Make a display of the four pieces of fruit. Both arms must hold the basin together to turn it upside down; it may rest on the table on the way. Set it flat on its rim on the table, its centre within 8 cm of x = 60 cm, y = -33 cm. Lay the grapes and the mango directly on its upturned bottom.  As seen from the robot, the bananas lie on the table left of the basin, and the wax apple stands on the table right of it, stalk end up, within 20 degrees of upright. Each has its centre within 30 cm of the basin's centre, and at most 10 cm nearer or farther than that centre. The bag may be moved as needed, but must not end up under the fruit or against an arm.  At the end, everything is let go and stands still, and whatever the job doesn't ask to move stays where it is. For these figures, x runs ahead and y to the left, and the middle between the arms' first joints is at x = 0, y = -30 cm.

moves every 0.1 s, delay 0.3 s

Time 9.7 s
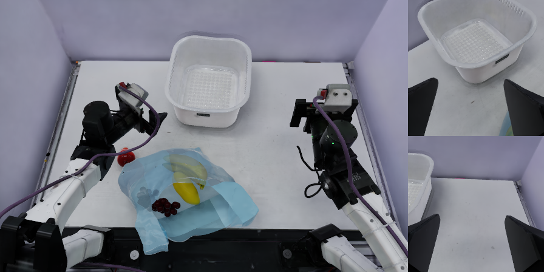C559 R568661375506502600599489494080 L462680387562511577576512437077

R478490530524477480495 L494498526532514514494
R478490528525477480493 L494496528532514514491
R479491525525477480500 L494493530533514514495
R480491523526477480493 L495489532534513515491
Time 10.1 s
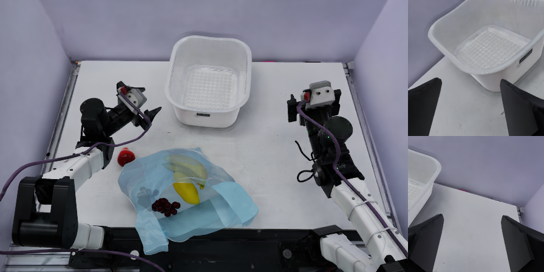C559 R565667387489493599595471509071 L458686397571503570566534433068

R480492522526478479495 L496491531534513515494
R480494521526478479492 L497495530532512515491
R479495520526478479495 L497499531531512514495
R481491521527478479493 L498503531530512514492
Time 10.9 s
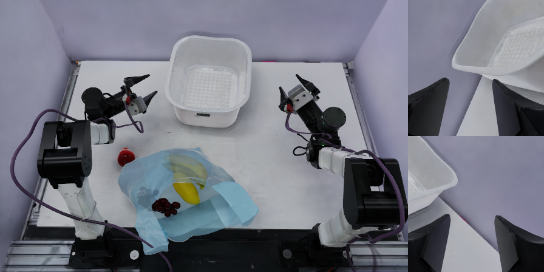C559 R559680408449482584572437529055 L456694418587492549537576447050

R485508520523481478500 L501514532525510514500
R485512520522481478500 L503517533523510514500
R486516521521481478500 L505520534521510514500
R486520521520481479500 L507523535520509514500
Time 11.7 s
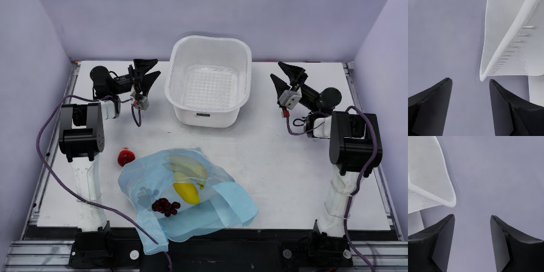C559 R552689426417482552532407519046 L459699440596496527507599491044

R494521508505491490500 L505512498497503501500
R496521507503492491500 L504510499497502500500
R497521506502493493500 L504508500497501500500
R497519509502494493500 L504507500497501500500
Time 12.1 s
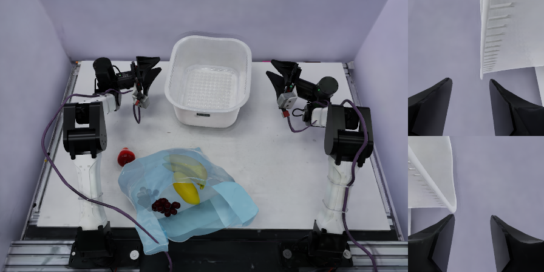C559 R550695433408490538514401507046 L459702444597499524500600500044

R498520508501495494500 L503505500
R499520506499495495500 L501502501
R499518506499496495500
R499517506499496496500
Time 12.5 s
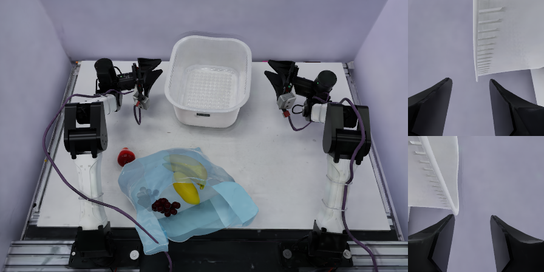C559 R549698435406494532507400502046 L460704444597500523500600499044

R499518505499496496500
R499516503498496497500
R499514501497497498500
R499512499497498499500
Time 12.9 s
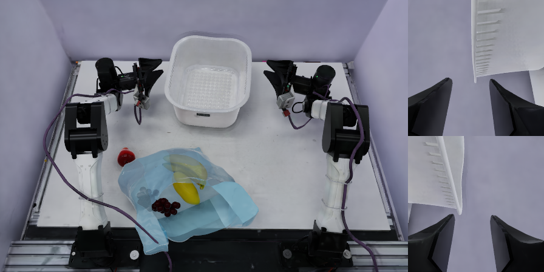C559 R549700437405498530502400500046 L461705444597500523500600498044

R500509498497498500500
R500507498498498500500
R500507498498498500500
R500507499
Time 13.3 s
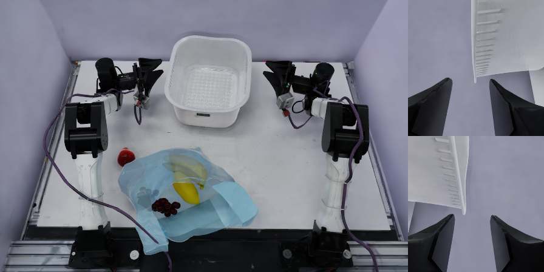C559 R549702438404500529500400499046 L461705444597500523500600498044

R500505499
hold
hold
R500498500
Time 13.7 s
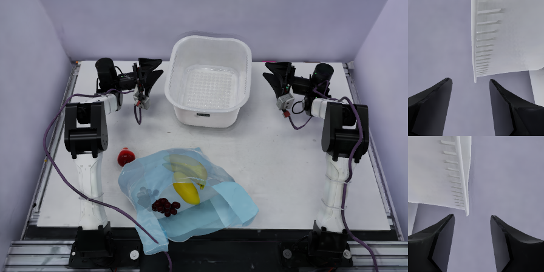C559 R548704438404501528500400501046 L461705444597500523500600498044

R500498500
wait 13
R492505507 L503502510
R485511513 L505503519
R484513513 L505502520
R478518510497500501495 L512503513
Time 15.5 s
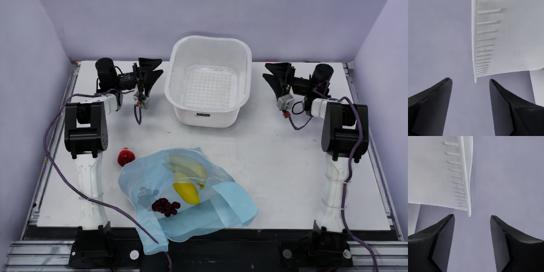C559 R548704438404501527500400501046 L461704444597500523500600498044

R474516506497500501495 L517502506496500500500
R474509506 L520499504
R477505506 L519498505
R481504505 L514500506
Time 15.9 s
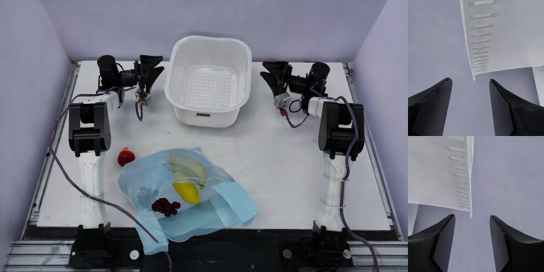C559 R546706441404500527500400500043 L462706449598500522500600500044

R485505505 L510501506498497500500
R486507505 L508501507498497500500
R486508504 L508500506498497500500
R485508504 L510500506499497500500
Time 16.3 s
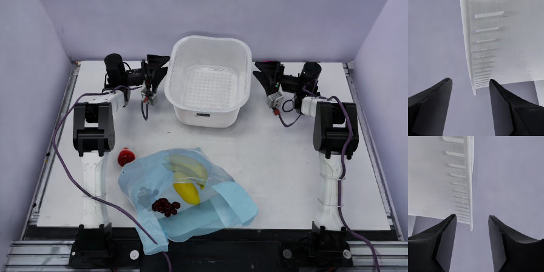C559 R540706442403500526500400500042 L467705448598500519500600499044

R486508503 L509499505499497500500
R489507503 L506499505499497500500
R491508502 L505499504
R493508502497501500500 L505499504
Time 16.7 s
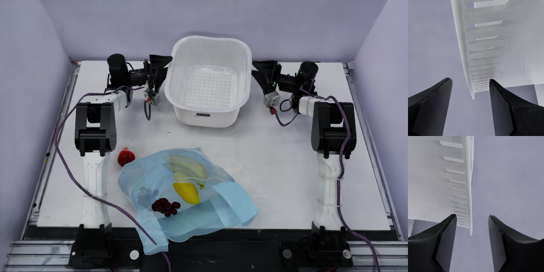C559 R538706443404500526500400499042 L469706449598500520500600499044

R494508502497501500500 L505499504
R494508501497501500460 L504499503499499500460
R493508501497501500460 L504499502499499500460
R494508501497501500472 L503499500499500500468
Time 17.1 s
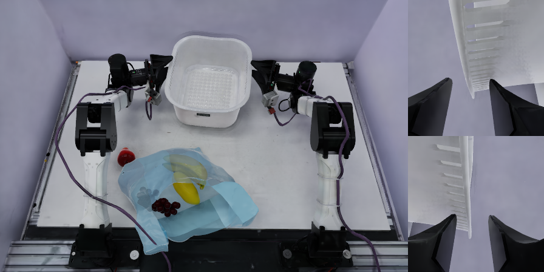C559 R537706443404500526500400499042 L470706449598500521500600499044

R494507500 L502499499
R494506499 L503498498
R494506499 L502498498
R494506499 L502499498
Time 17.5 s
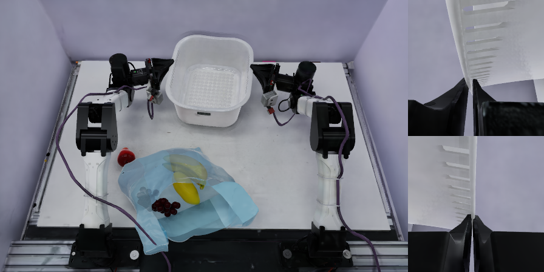C559 R537706443404500528500400499004 L470706450597501523500600498004

R494506499 L503499498
R494505499 L502499498
R495505498 L502499498
R495505498 L502499498
R495505498 L502499498
R495505498 L502499498
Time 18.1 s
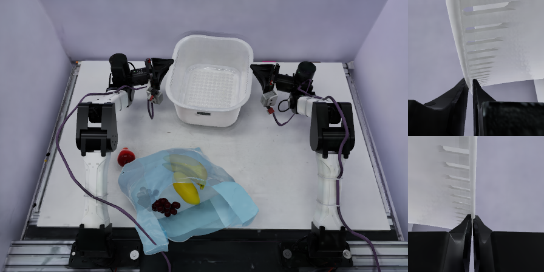C559 R537707444404500529500400499004 L470706450597501524500600498004

R495505498 L502499499
R495504498 L502499499
R495504498 L502499498
R492500498 L505495498
R490496498 L507491498
R488489498 L509484497
R486482498 L511477495
R486474497498497500497 L510470493
R486467495499496500497 L510463491
R486463492498495501497 L510460487500503499496
R487459490499494501497 L511456484501504499497
R487456488498494502497 L511453482500505498496
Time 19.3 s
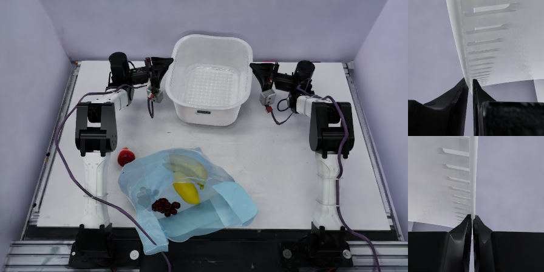C559 R536706445405501531500400502004 L470705451597502526500600495004

R487453488497493502496 L510450480500505498497
R487449486495492503496 L510447479497506497497
R486445486494492504496 L510444478496506496497
R486442484491491505496 L510442477494507495497
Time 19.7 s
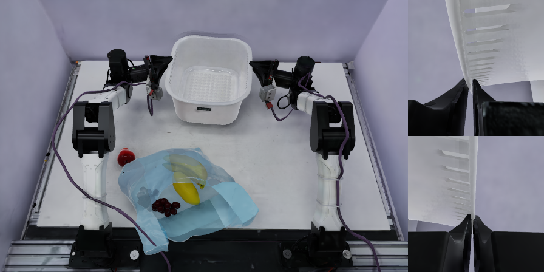C559 R536704446405502531501401510004 L469702450596503527500599487004

R486439483489491506497 L510441475492507494497
R486440482486490506497 L510444474488508493497
R485443480483490507497 L510447473486508492496
R485448479481490508497 L509452474483508492496
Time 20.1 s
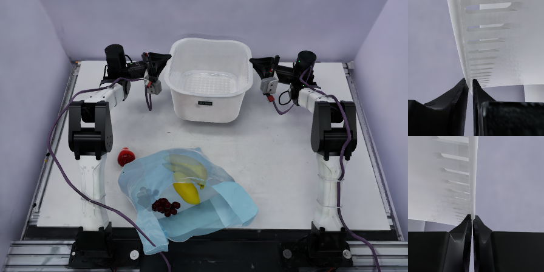C559 R536700446405503531504403524004 L469697448596505529504596472004

R485452477479489508497 L509457474482508491496
R484455476478489508497 L509461475480509491496
R484455476478489508497 L509463475480509491496
R485456476478489508496 L510467476479509491496
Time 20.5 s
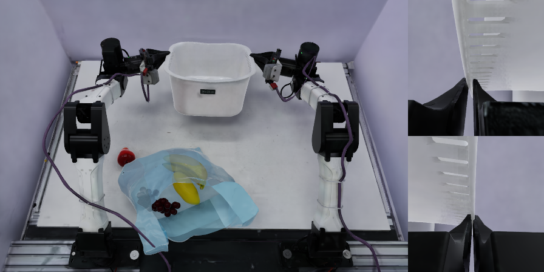C559 R535695446405503530511411544004 L468691446596504529511588453005

R485457475478489508496 L510469477479509491495
R485459476478489508496 L510470478479509491495
R485463476478488509496 L511472480479509491495
R486468477478488509496 L512473481479509491495
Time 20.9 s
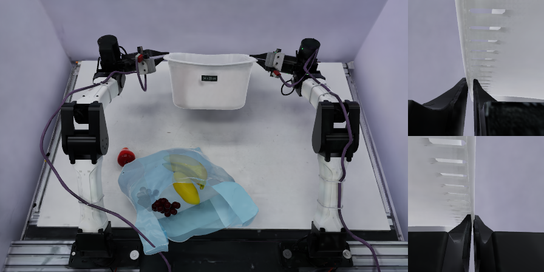C559 R535694445405504529518427567005 L468689444595504530518571432005

R486474478477489509495 L513477483479509491495
R487481479477489508495 L514483484478509492495
R487488480476489508495 L514489486477509492495
R487492481475489508495 L514496487476509492495
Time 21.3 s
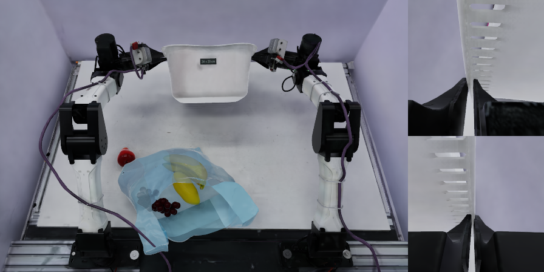C559 R535692444404503529523448582006 L467689442596503529524550417005

R487495482474489508495 L514505488474509491495
R487493483474490508495 L515510489472508491495
R488489484475491508495 L515511490472508491495
R488483484476491508495 L515509491472508491495
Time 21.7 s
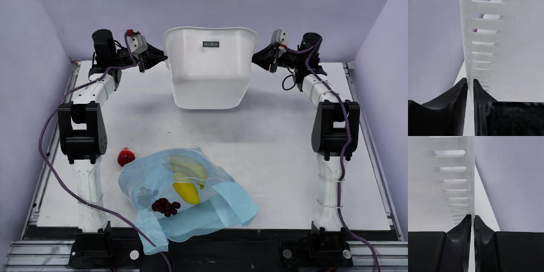C559 R534694443404503528526473593006 L467686441596502529527528408006

R488478485477491508495 L515506491473508491495
R488477486477491508495 L515507490473508492495
R488478485477492508494 L516509490473508492495
R488480485477492508494 L516513490472508492495
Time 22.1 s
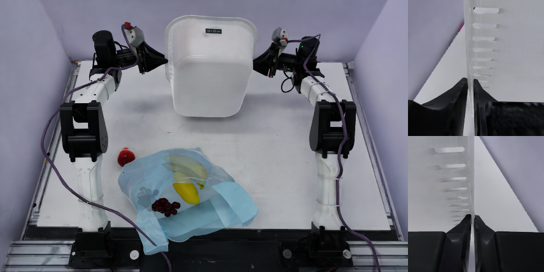C559 R534700443404503527527504596006 L466689441596502528529499404006

R489481485476492508494 L516517490471508492495
R488482487477492508494 L516521491471507492495
R488483487478493507494 L516523491472507492496
R488483487479493507494 L516524491473506492496
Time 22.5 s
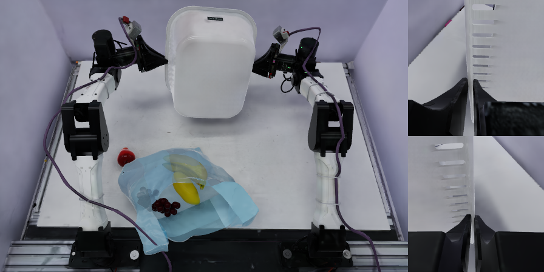C559 R534703442403503526526533591006 L466690441596501528527472408005

R488483487480494507494 L517524491474506492496
R488484487480495508494 L517524491474506493496
R488487487480495508494 L517527491475505493496
R488492487480496506494 L517531492475505495496
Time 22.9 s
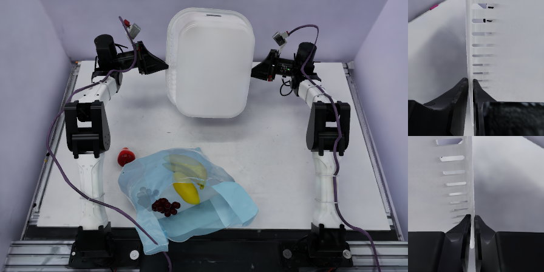C559 R534709441403504526523559577006 L466696440596502527523444421004

R488498487479497504494 L518535491475504496497
R488505487478498501494 L519539491474503499497
R489510488477499499494 L519541491473503501497
R490515489476500498494 L518545491472502502497
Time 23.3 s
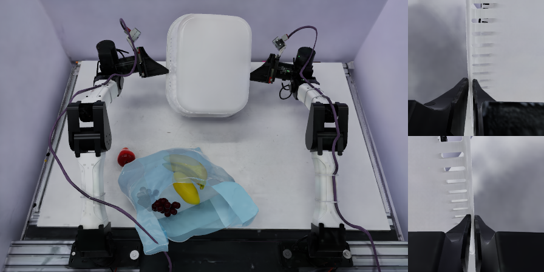C559 R535713440404504526519578559006 L466702439596502528520423439004

R492517491477501497494 L516548492473501503497
R494518494479502497494 L515548492475500504497
R495514497483503497494 L514544493479500504497
R495504499489502497494 L514535495486501503497
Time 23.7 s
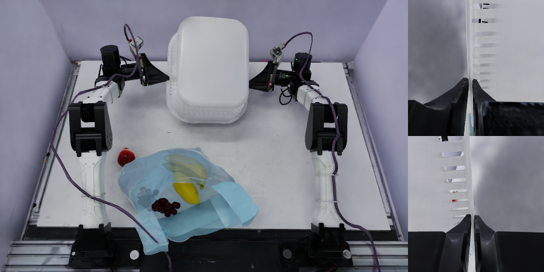C559 R535721437404511525519592534006 L466711438596510528519408465004

R496497501494501499494 L513529496491501502497
R496491503497501500494 L511523498495501501497
R497488504499500501494 L511519499497501501497
R497486504500500502494 L511518500498501501497
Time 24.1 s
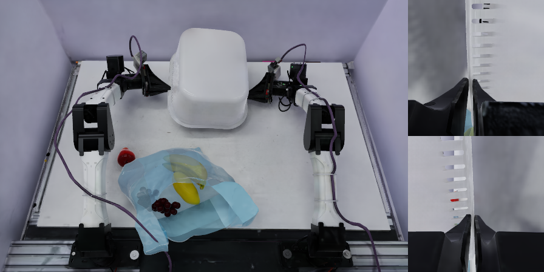C559 R535733435406521526524597507007 L466722436594519527522403493004

R497484504502500502494 L510515500
R498482504503499503494 L509514501502502500497
R499481503504499503494 L508513501503502500497
R500483503503499504494 L507515501503502500497
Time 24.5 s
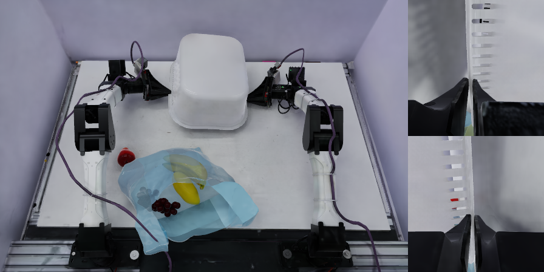C559 R535737434407525526525597497007 L466727435594522526522403504004

R500482502504498504494 L507514501504503500497
R500480502505498504494 L507511501505503500497
R500479501506497504494 L507509501507503500497
R499479501507497504494 L507508500507503500497
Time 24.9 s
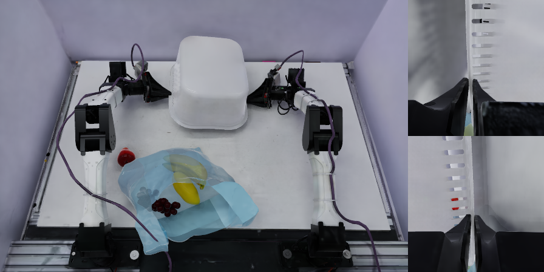C559 R535739435408527527526596493007 L466729435594523526522403509004

R499479501507496505494 L507508500507503500497
R500479501507496505494 L507508500507503500497
R500479501507496505494 L507508500508503500497
R499479501507496504494 L507508500508503500497
R499479501507496504494 L507508500508503500497
R501487501507496499494 L506516500507504505497
R502495501507495494494 L505524500507505510497
R503502501507495489494 L504531500508505515497
R503508500508495486494 L503536500509505519496
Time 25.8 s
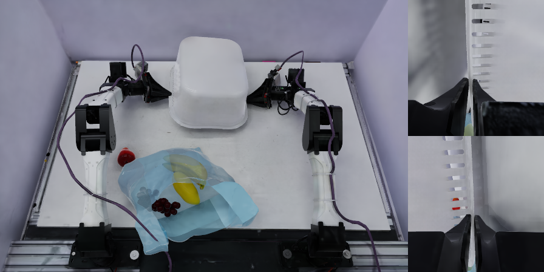C559 R535739435408527528526596491007 L466729435594524526522403510004

R503510498507496489494 L501534499509504516496
R503511497506497493494 L499531500508503512495
R506508497505499496514 L496526500507500508514
R510507498504500498500 L493522502506498506506
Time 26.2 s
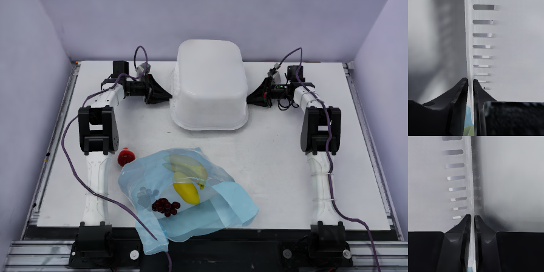C559 R536741436410535526535594492007 L466734435592532523531405510005

R516506498504503498507 L486519502506495505508
R523509498503506498500 L482503506508494502500
R531508499503510497500 L474498508509490503506
R536505504504512497500 L468497510508488503505
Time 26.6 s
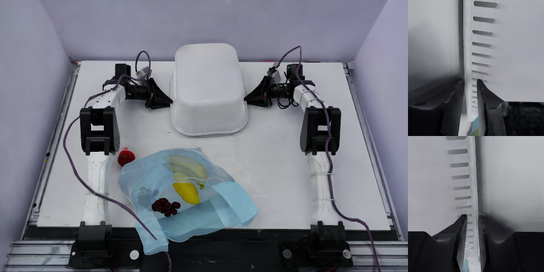C559 R536741436411537526536593495017 L466741433589539523537408511013

R538504507505512497500 L465497512507488503500
R544497510506514496508 L459491515507486504505
R551490512506516495508 L451484516508483504505
R549491513506514495507 L453485516508485504500
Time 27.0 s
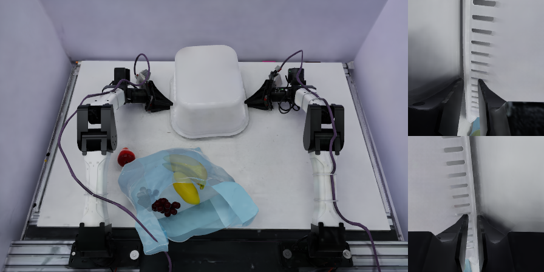C559 R537741433411536528535593491014 L465741431589538526536407512017

R545493515507512495500 L459486518509488504500
R535493515508509495500 L470487520511492504500
R528494511508506496500 L479487516511495503500
R527493510509506496500 L480487515511495503500
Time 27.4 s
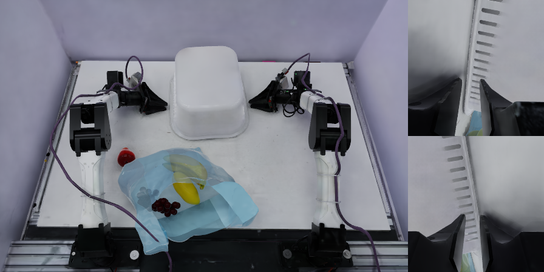C559 R542740432414537534534593485020 L459740430586540533536408518021

R527493510509505495500 L481487514510496503500
R525493510508505496500 L483487512509496503500
R523494510507504496500 L485488510508497502500
R518494508507503497500 L490490507506498501500
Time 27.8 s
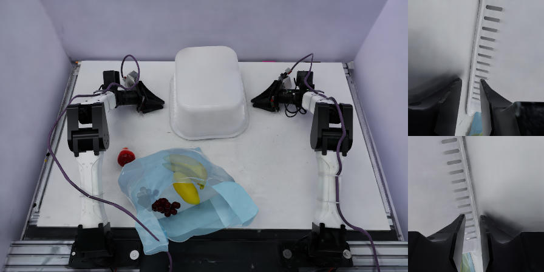C559 R544740433415538537534593485021 L457740432584540536536408517021

R511494505506501498500 L497496503503500501500
R502495502504499499500 L502502499
R496495499502498500500 L504506497
R494495499 L504506497
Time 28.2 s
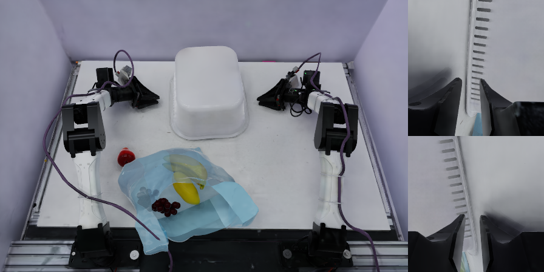C559 R550740435418539542537592487021 L452736436582538543537408511021

R495495499 L503505497
R496496499 L502505497
R497496499 L501505498
R497496499 L501504499
